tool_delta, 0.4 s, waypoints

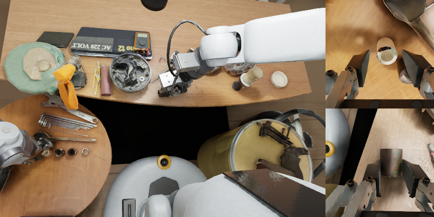R 147 687 251, -28 95 -10, -33 0 94, 30. L -280 834 28, 5 100 -4, 70 0 71, 48. Camera 705, 19 95 26, 98 -20 0

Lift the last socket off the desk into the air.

R500500500500500500488 L500500500500500500507
